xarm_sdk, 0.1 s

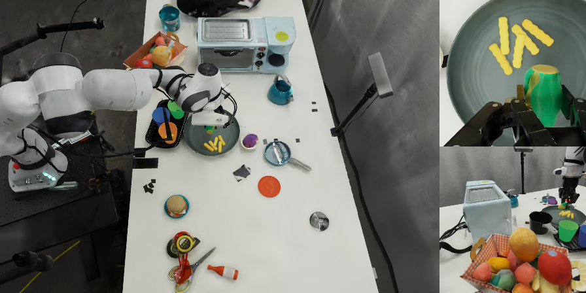R 665 -70 89, 0 -3 -100, -90 43 -1, 42. Camera 447 -711 1207, 17 42 -89, 93 -36 1
arm.set_servo_cartesian([665.3, -69.5, 89.1, -179.5, -1.5, -115.6])
arm.set_gripper_position(402)

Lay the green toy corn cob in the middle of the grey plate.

arm.set_servo_cartesian([675.8, -51.7, 64.6, -179.7, -1.3, -116.6])
arm.set_gripper_position(17)
